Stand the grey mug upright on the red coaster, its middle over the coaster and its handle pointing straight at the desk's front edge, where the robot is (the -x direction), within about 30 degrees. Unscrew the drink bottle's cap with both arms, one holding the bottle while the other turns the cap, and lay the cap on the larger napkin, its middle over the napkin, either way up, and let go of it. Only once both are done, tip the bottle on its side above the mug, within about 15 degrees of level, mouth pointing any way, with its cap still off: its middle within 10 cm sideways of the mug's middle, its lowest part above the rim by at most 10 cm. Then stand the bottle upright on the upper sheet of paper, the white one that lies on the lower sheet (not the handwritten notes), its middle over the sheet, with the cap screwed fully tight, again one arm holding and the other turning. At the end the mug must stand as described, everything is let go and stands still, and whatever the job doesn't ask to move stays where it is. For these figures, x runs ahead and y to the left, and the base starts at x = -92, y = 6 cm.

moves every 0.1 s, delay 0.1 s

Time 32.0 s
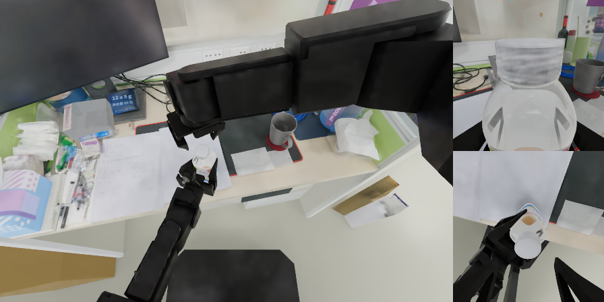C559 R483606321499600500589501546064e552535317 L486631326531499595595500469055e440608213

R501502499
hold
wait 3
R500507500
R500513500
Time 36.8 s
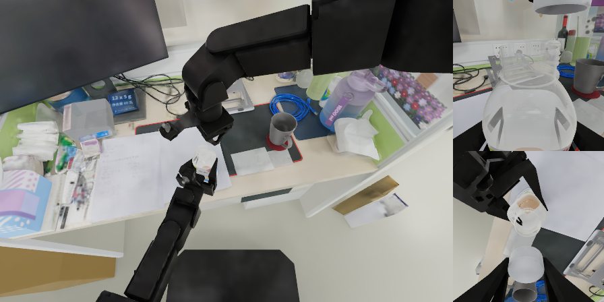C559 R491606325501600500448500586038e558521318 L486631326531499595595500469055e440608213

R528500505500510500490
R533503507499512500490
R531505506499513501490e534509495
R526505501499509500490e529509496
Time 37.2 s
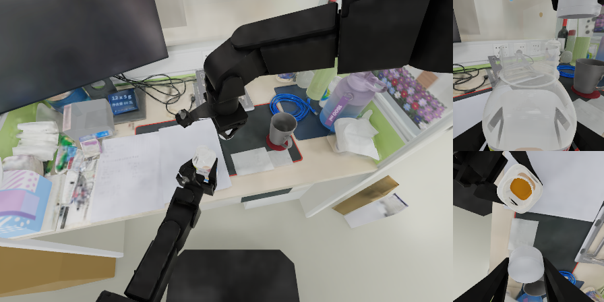C559 R502607330501600501465499594038e567522317 L485631326531499595595500469055e440608213

R525512502498512501490
R523514504500515502490
R516510501499510501490
R519517500498510500490
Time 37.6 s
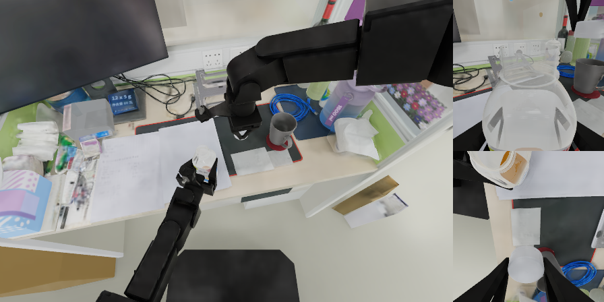C559 R511613333501600500483500599038e575527316 L485631326531499595595500469055e440608213

R515522503500514501490
R514521501499511500490
R518525502499511499490
R516528508501515500490
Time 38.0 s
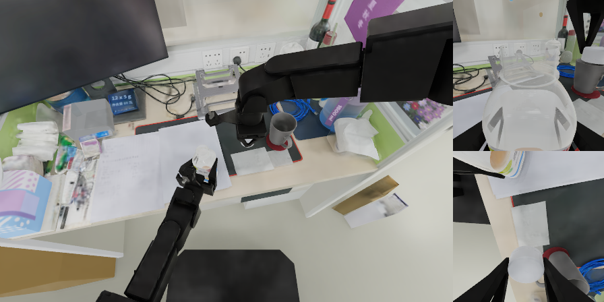C559 R514621333500600499498501600038e578534314 L485631326531499595595500469055e440608213

R515525506500513500490
R517530502499513499490e510526492
R516531506500515499490e508527491
R513527505499514501490
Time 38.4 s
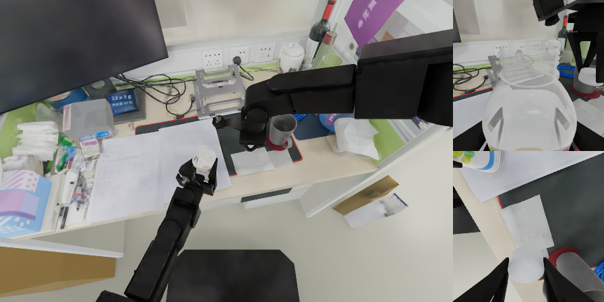C559 R518633334500600499516500599038e579541312 L485631326531499595595500469055e440608213

R513528505500512500490
R511526508501512500490
R510526506501511499490
R505516502500506500490
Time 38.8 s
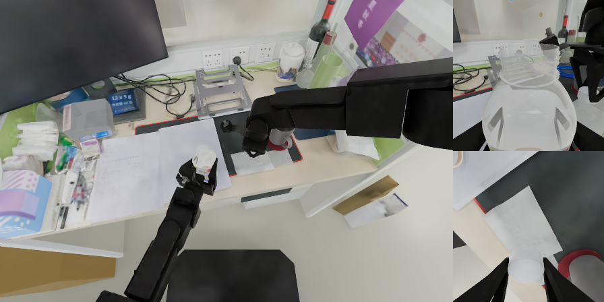C559 R523645336501600499532500595038e579549310 L485631326531499595595500469055e440608213

R499511501500503500490
R496510503501503501490
R497512502501503501490
R500512499
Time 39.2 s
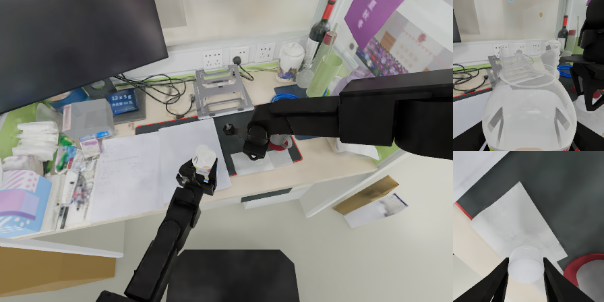C559 R522650336501600499536500593038e577553309 L485631326531499595595500469055e440608213

R500508501500502500490
R498506503
R497503502
R498504500e499507497
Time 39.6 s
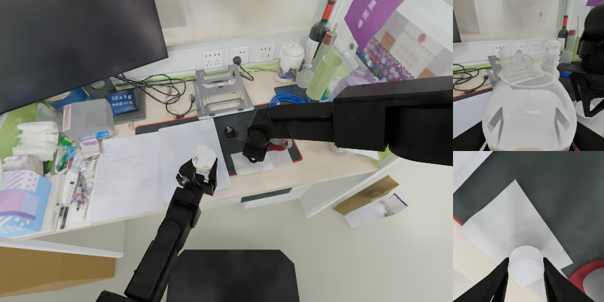C559 R523653336501600500538500593038e576556308 L485631326531499595595500469055e440608213

R499505500e500508497
R498507500
R498503501
R498499502
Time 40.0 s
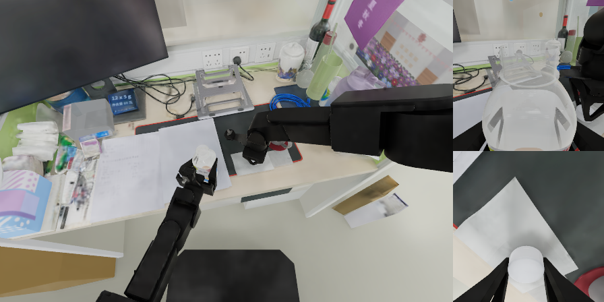C559 R523655336501600499538500593038e576558307 L485631326531499595595500469055e440608213

R498499501
R499499501
R498499501
R499499501
R499499501
hold
R499499500500501500529
R499500500500501500529
R499500499500500500525
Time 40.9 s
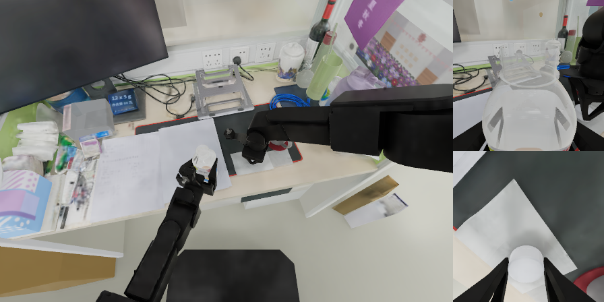C559 R523655336501600500538500592059e575558307 L485631326531499595595500469055e440608213

R499500499500500500507
hold
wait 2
R498493503
R497486506
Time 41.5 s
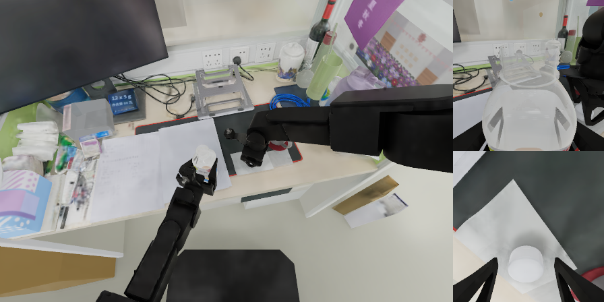C559 R523655336501600500539500592065e575557307 L485631326531499595595500469055e440608213

R495475509
R494466510
R503464500
R515469486501501501500
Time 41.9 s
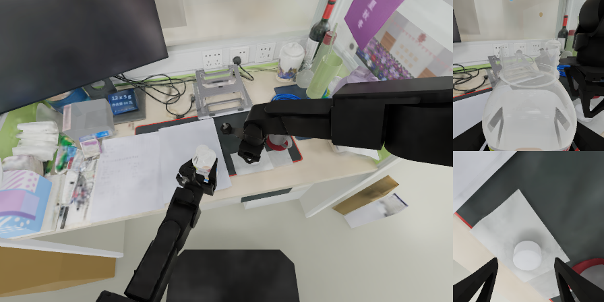C559 R520646338501600500538500592065e578554308 L485631326531499595595500469055e440608213

R521480480
R518489476499501502500e533500488
R517494471e532505485
R519498467499501502500
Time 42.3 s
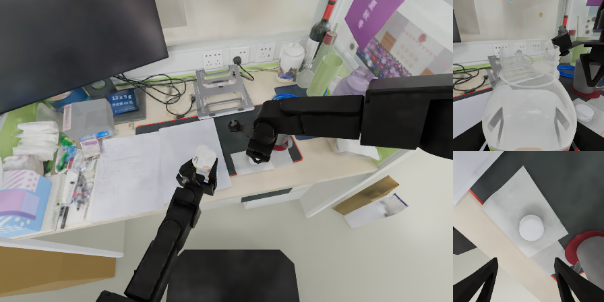C559 R527640330500600501541499591065e589551305 L486631326532499595595500468055e440608213

R523501466499502500500 L504485503502501503490
R522499467 L508470505503502506490
R521498466499500500500 L509457507506502507490
R524500464498501500500 L518456515509503508490
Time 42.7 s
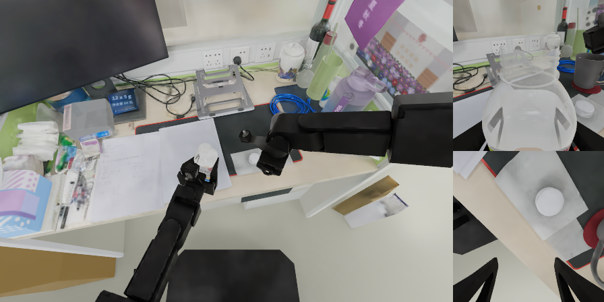C559 R534640320499600502544499590065e600553299 L487629327533506594594507467055e440608215

R525502461498501500500 L526460521511504510490
R524501464 L529466525511504508490
R524500463498501500500 L531469527511503507490
R523499464e527503476 L535475526509504509490
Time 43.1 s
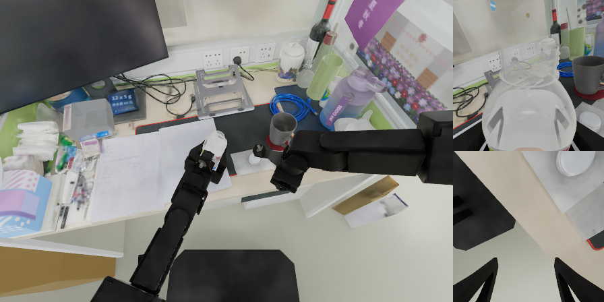C559 R543640308500600501547499588065e609554292 L493622334536502593589528465055e440609222

R523500464499501500500e526503475 L538477523507504507490
R514500476 L539473525509504506490
R505496492 L540473526510504507490
R501496500 L539474524508504507490e513498538
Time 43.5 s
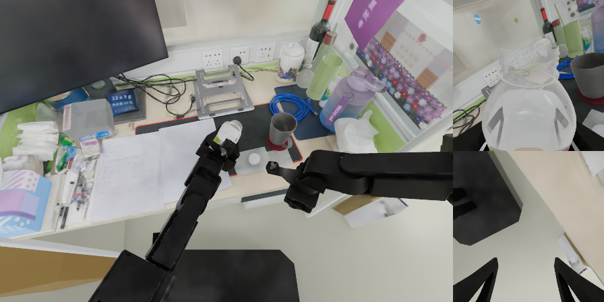C559 R548642298501600499548501588065e615555286 L504620343540503591581545463055e443609234

R501497501 L539473523508504507490e512497539
R501497501 L540474523510506509490
R501497501 L535477522508504507490
R501497501 L537476520508505508490
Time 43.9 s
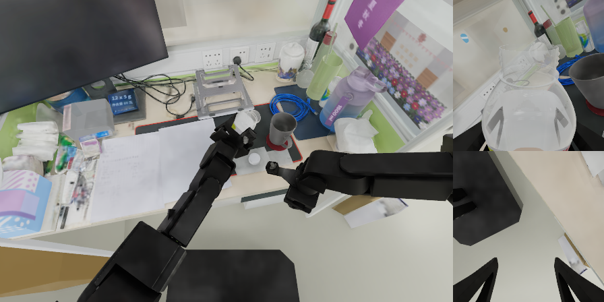C559 R548641298500600499548501588065e615555286 L513618352543504590571560463055e446608247

R502498501 L541474519510506511490
R503499501 L537475519511506513490
R503500501 L534476516511507512490e505487538
L531479511510507512490e502487534
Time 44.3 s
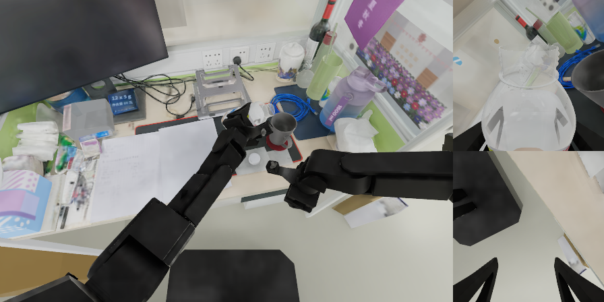C559 R548641298500600499548501588065e615554286 L523616358547505588555577466055e448605259

L526482510510508515490
L518485510510507515490
L515486511511506516490
L515487511510506516490
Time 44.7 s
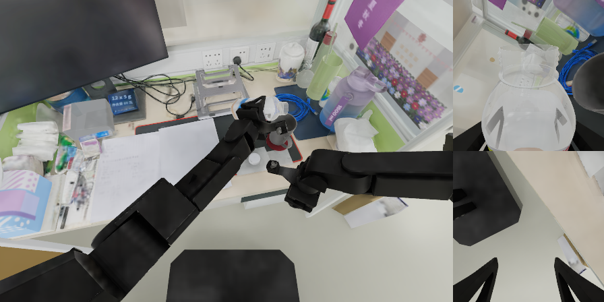C559 R548641298500600499548501588065e615554286 L530614362553507584532591472055e449600269

L516486510510506516490
L515485510510506514490
L514485508508506511490
L512487507507505510490
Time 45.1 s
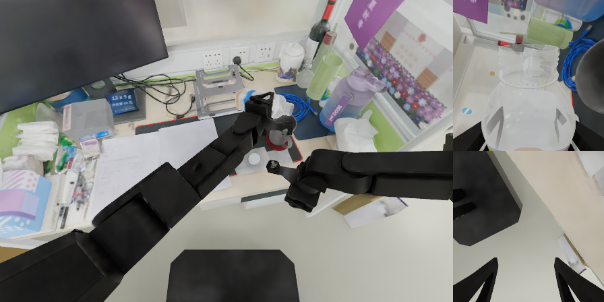C559 R548641298500600499548501588065e615554286 L535614365556512582510597479055e449596277

L509486504505504505490
L509486504505503504490
L510486504506504506490
L512486505507505508490e499486518
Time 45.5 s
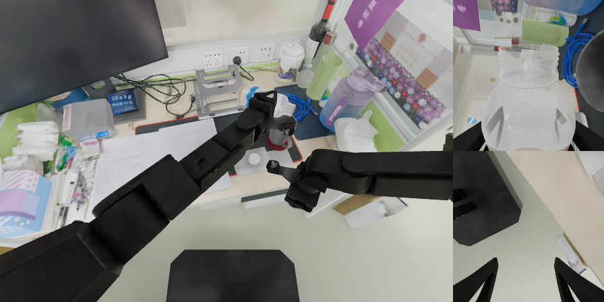C559 R548641298500600499548500588065e615554286 L536615366557515581499598482055e449593281

L512484506507505507490e500485519
L509485504505504504490
L506487501503502500490
L506489499503502499490
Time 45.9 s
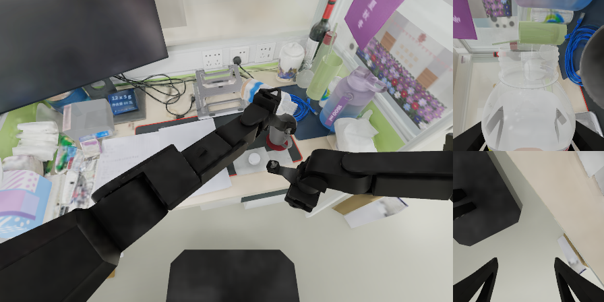C559 R548641298500600499548500588065e615554286 L538614368558516580492599486055e449590285

L506489498503502499490
L506489498503502499490
L507488498502503499490
L505490499
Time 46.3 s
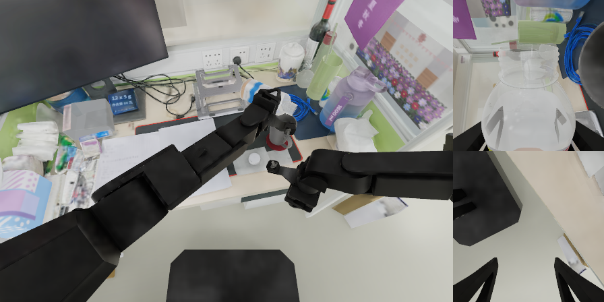C559 R548641298500600499548500588065e615554286 L538614368558516580491599487055e449590285

L504490500
L503491500
L502495500
L501498500
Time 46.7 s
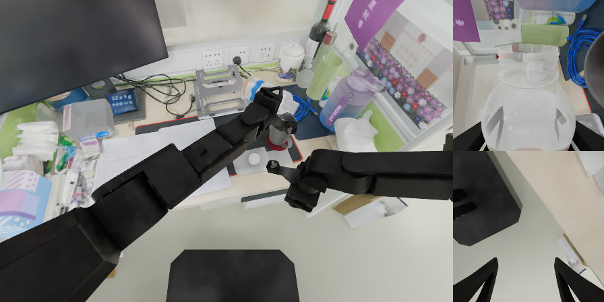C559 R548641298500600499548500588065e615554286 L539612368559515580492599488055e449590285

hold
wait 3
L495500496497498493490
L490500492494496486490
L486503489492495482490
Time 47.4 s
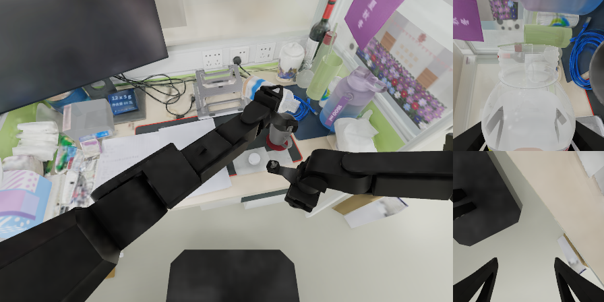C559 R548641298500600499548500588065e615554286 L538608368559510580501599486055e449591283

L486512484490495482490
L486512484490495483490
L487507486491495482490
L487504487492495482490
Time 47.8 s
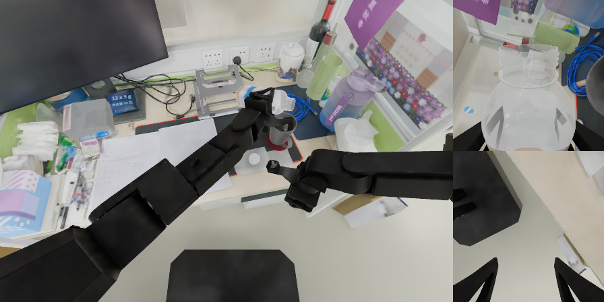C559 R548641298500600499548500588065e615554286 L533610364556506583527593476055e447597275

L487506486491495482490
L489507484491495482490
L489506485491495482490
L488506483491495481490e499512475
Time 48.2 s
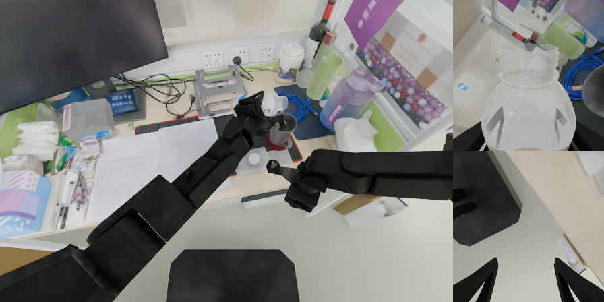C559 R548641298500600499548500588065e615554286 L527611361552502586549581468055e446601267

L488504481491495481490e499511474
L483507476492497482490
L473511474491495482490
L467516473491494485490
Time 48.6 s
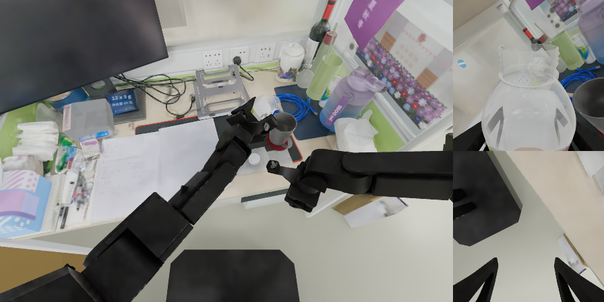C559 R548641298500600499548500588065e615554286 L521611354547499588571561463055e445605257

L469514472493496486490
L474511476494497488490
R491499512500499500511 L472511476494496489490
R482497524500498500511 L471511475494496488490
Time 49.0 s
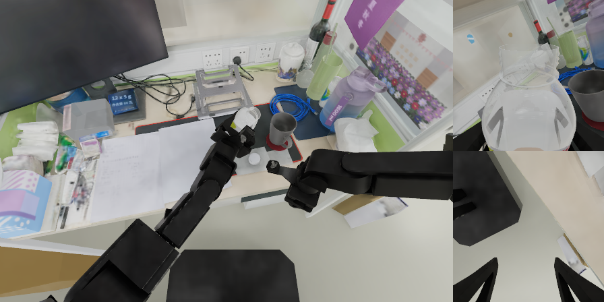C559 R548641299500600499547501588069e614554287 L510614346542498591582544463055e439607244

R477497533500498500507 L472513473494496489490
R472496535 L471514473493496489490
R475497535501499500500 L471513473493496488490
R476499533501498500500 L471512474494497489490
